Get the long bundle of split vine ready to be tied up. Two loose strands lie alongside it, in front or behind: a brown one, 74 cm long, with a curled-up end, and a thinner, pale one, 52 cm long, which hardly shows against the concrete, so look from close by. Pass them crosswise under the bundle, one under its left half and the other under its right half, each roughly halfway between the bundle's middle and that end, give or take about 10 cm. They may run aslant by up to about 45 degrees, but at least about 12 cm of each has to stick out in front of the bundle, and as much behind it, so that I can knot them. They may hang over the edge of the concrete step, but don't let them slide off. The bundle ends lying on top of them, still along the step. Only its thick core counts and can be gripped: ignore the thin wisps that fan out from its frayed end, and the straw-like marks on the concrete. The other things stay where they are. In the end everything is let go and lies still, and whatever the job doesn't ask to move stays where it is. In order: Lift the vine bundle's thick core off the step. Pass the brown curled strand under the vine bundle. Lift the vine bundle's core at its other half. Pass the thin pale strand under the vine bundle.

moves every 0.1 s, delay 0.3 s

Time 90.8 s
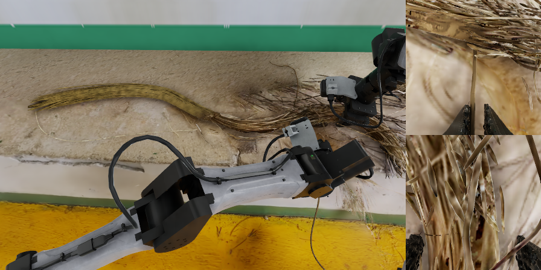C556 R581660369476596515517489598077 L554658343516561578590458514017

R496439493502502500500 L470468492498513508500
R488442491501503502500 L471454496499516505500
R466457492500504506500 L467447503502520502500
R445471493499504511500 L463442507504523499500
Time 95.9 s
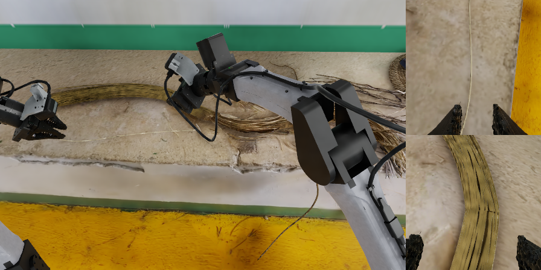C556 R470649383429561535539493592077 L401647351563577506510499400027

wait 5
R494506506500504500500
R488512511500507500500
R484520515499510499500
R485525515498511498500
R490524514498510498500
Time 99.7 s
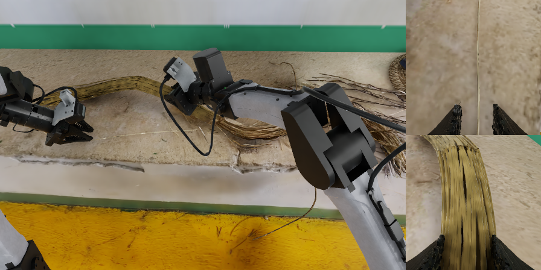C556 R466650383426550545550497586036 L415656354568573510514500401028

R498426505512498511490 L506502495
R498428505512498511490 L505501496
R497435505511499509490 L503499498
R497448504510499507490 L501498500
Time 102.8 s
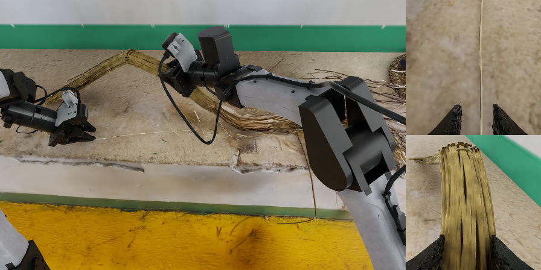C556 R465630385420537548549494587036 L416657355568572512514503401028

L504523494495500499495
L503522493495500499495
L503521493494500499494
L503521493494500499494
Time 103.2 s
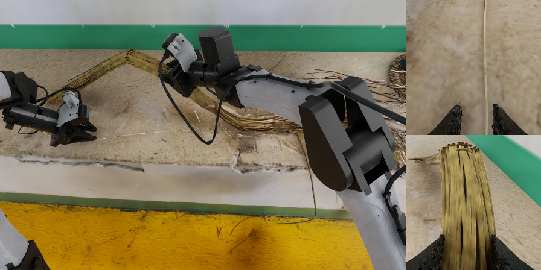C556 R465630385420537548549494587036 L416658356567573513514505401027

L503521493494500499494
L503521493494500499494
L503517494496500499494
L501514495497500501495
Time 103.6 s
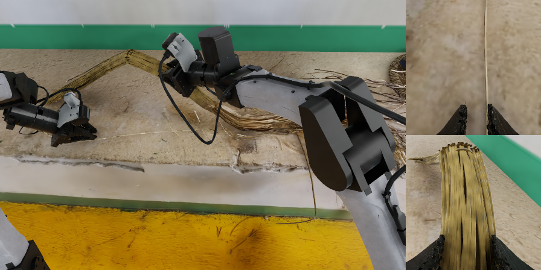C556 R465630385420537548549494587036 L416659356568573513514504401018

L500514494497501502495
L499513495497501503495
L498513494497501503495
L498513493496501503500
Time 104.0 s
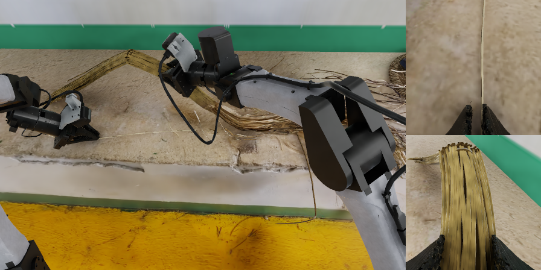C556 R465630385420537548549494587036 L418660355570570512515502401010

L498513491495501503500
L498513491495501504500
L498503491496497501500
L499494492496493499500
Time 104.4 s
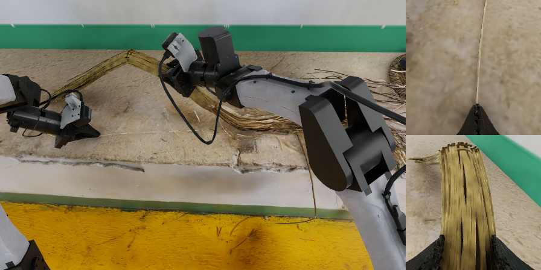C556 R465630385420537548549494587036 L418660356571569514515504401001

L501485492497488496500
L501477493498484494500
L503473495499478492500
L504468500502474490500
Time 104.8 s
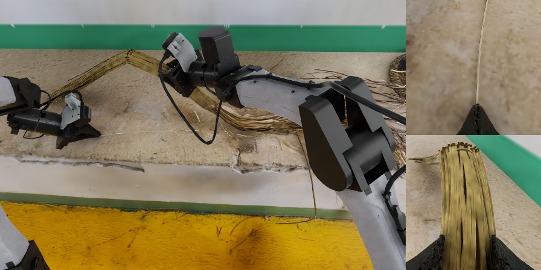C556 R465630385420537548549494587036 L419660356572567516519504402001

L504465508506471490500
L503463516510469490500
L502460524514468491500
L502457529516468491500
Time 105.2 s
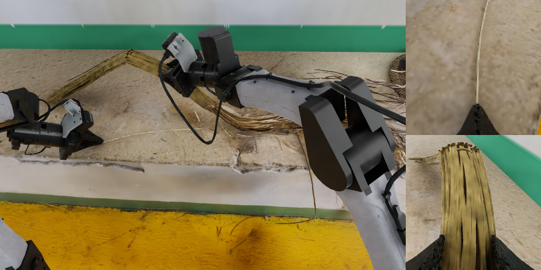C556 R465630385420537548549494587036 L422660350571565526537496407001

L501457535518468494500
L498457538518467497500
L496458540518465499500
L494458540518464501500
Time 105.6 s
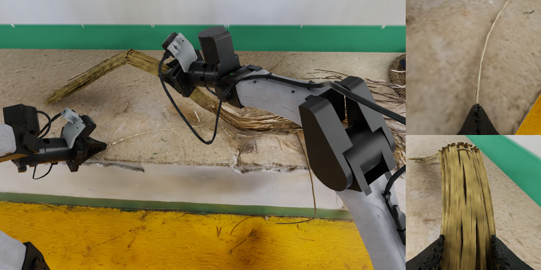C556 R465630385420537548549494587036 L425659347565561545563491423001

L493457541519463501500
L491457541519461502500
L489456540519461501500
L489456538519460501500
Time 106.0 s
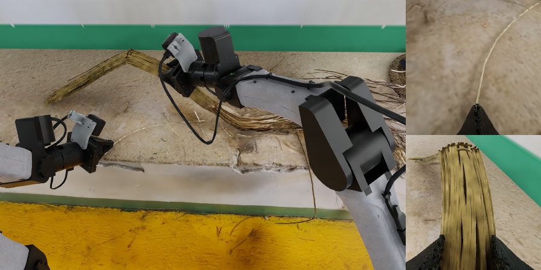C556 R465630385420537548549494587036 L429659349549561562582492443001

L486459537518461500500
L485463537517462500500
L481473540515467499500
L481479545514471499500
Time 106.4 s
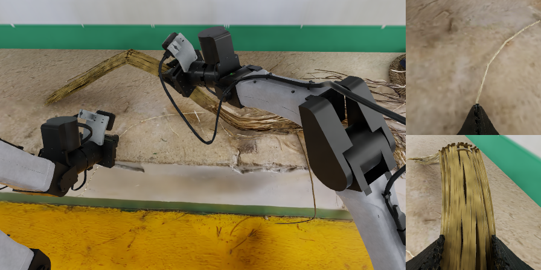C556 R465630385420537548549494587036 L432658353525560576595499469001

L480481547511478499500
L481489541506483499500
L482494530500489499500
L484498522495494499500
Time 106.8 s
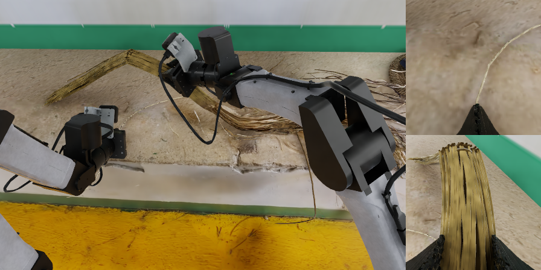C556 R465630385420537548549494587036 L431659360504557582600501495001

L484498514494496500500
L487498509496497500500
L489498505497497501500
L489497504498497501500
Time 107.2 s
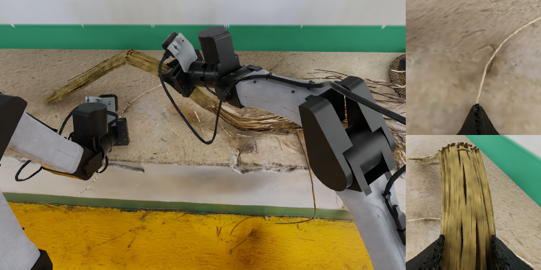C556 R465630385420537548549494587036 L429659368498557582600500502001

L489497504498497501500
L490497504498497501500
L490497504499497501500
L491496502
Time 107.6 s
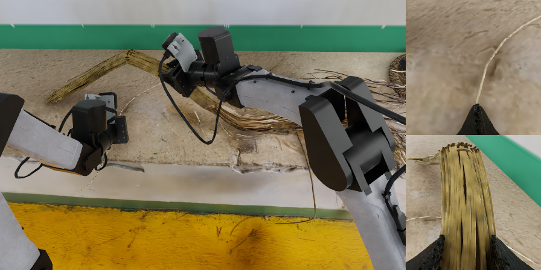C556 R465630385420537548549494587036 L428659369498558581600500503001

L494496501
L497496501
L499495501
L499495501
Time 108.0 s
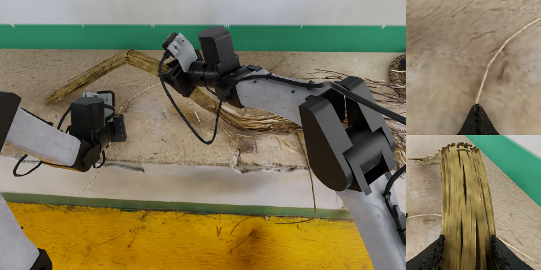C556 R465630385420537548549494587036 L427660370496560580600500504001

L499496501
L499496501
L499496501
L499496501
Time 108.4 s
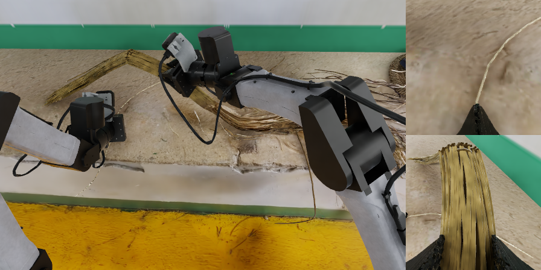C556 R465630385420537548549494587036 L426660370496560580600500504001

L500497501
L501497501
L501497501
L501497502
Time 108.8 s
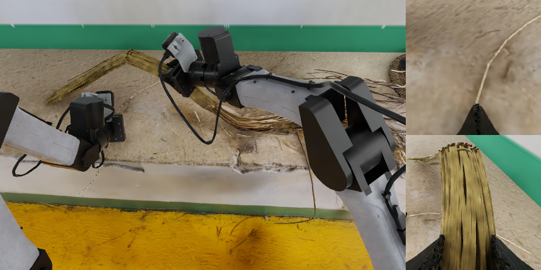C556 R465630385420537548549494587036 L426660369495560579600501505001

L501497501
L501497501
L501497501
L501497501
L499493500503493500500
L496490498506486501500
L494486495508479502500
L495481494511474502500
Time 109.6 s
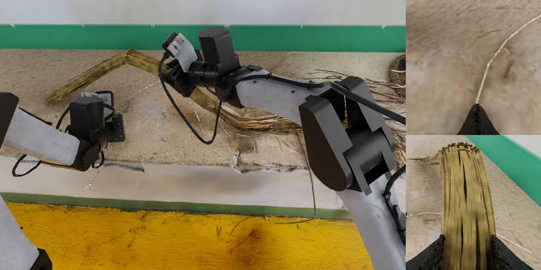C556 R465630385420537548549494587036 L425660369494560579600502506001

L493477495513471503500
L489476495514468503500
L487475496515467503500
L487473498516466503500
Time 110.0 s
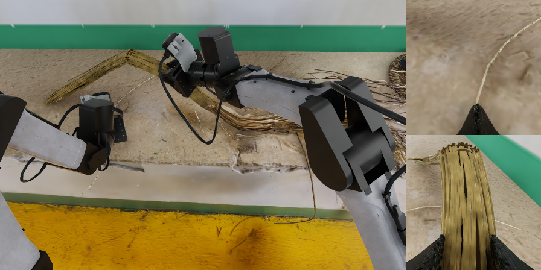C556 R465630385420537548549494587036 L423658367476556579597506525001

L490479500515470503500
L492488499512474503500
L496503501507483503500
L500513504504491504500
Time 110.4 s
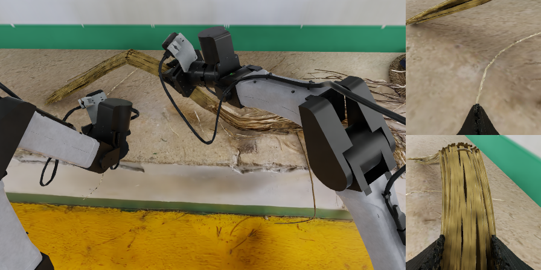C556 R465631385420537548549494587036 L420651365451545575584504553001

L505517506500502502500
L511515510499511500500
L515510513498520497500
L518513513494528495500
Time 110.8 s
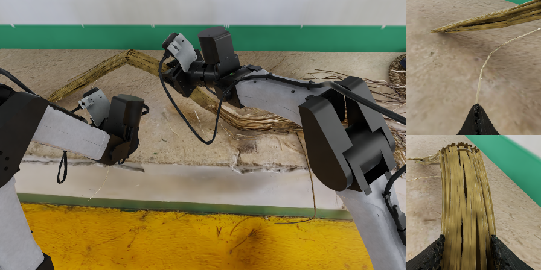C556 R465631385420537548549494587036 L417650365437538568574503567001

L519513514492533494500
L524507518493536493500
L529500520495538492500
L532496520496539491500
